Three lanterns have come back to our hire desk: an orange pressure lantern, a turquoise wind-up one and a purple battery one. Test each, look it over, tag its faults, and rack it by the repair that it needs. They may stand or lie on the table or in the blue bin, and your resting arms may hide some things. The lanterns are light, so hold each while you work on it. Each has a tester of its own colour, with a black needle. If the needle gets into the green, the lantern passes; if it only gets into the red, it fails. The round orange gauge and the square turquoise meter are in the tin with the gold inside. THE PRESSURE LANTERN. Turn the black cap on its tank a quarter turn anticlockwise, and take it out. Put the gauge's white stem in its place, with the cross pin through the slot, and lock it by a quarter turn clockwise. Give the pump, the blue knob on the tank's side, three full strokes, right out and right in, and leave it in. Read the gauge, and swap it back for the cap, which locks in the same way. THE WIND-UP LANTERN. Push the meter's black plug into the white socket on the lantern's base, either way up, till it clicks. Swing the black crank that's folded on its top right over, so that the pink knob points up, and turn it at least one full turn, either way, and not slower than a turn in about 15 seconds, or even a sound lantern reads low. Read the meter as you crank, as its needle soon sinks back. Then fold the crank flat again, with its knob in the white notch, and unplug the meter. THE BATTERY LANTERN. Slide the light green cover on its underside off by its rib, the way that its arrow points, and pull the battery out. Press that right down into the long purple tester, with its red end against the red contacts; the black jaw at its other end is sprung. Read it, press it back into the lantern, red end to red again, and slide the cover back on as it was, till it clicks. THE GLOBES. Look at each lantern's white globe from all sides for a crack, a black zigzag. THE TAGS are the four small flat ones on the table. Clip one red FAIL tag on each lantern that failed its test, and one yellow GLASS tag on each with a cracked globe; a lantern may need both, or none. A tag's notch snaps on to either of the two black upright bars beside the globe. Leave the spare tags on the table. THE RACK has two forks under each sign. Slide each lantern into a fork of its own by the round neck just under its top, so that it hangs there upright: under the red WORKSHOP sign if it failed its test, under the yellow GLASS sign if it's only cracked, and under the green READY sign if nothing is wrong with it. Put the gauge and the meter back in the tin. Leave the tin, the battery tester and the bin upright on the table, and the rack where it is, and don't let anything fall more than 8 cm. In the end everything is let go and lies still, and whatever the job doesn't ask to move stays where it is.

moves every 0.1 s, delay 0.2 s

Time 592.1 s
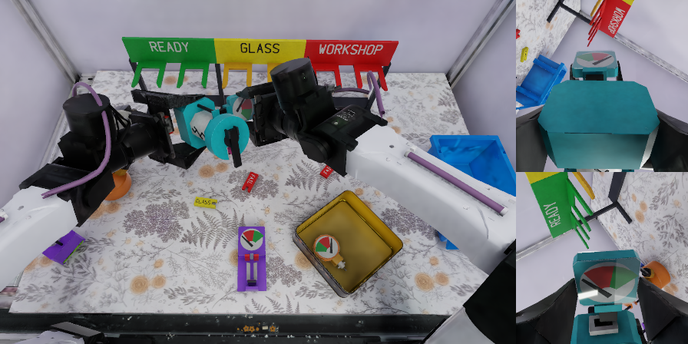C560 R496618357463556574514582445056 L478612345562532572489413548082

R514500501 L504503496
R514499501 L504502496
R513499501 L503502497
R513499501 L502502497
R512498502500503499490 L502501498
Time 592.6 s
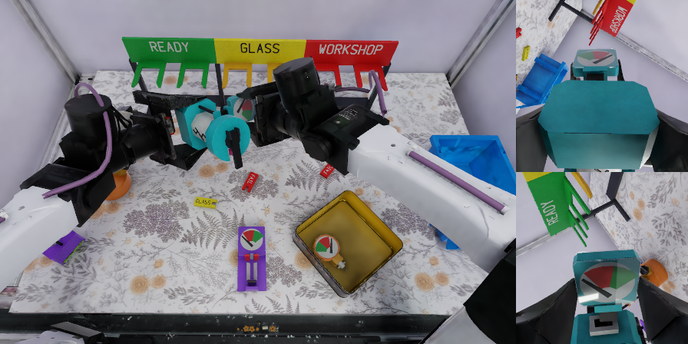C560 R497619357462557573515582444056 L479613345562533571490413549082

R512497502501503499490 L502500498
R512497502501503499490 L502500498
R512497502501503499490 L502500499
R512498502501503499490 L502500499
R511498502501503499490
R509500502500503499490
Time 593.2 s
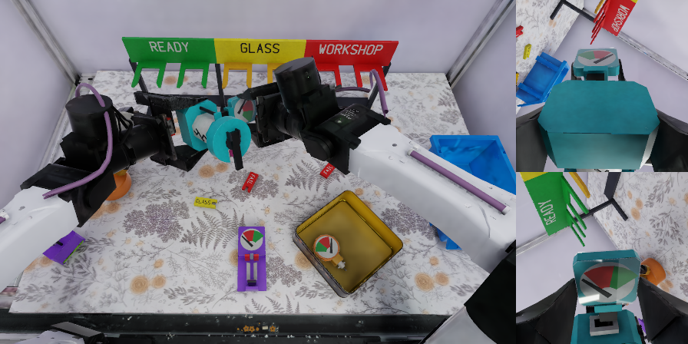C560 R497619356461557573516581444056 L480613344563533570490414549082

R507504503500503498490 L497501502
R505506503500503498490 L495501504
R504507503499503498490 L495501504500497500490
R504506503499502498490 L495501504501497500490
R504505503 L495499504501497500490
